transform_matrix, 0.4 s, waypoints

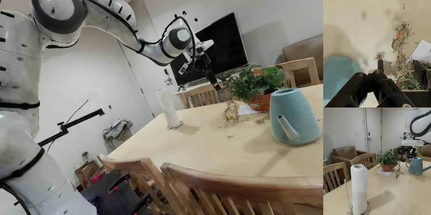R 728 -61 231, 14 -14 -98, 73 69 0, 44. Camera 138 -547 410, 48 85 -22, 75 -52 -40
matrix: -0.674 0.726 0.139 0.728 0.711 0.688 -0.144 -0.061 -0.200 0.002 -0.980 0.231; gripper: 0.044

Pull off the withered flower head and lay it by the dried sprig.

matrix: -0.676 0.723 0.142 0.735 0.707 0.691 -0.149 -0.064 -0.206 -0.001 -0.979 0.222
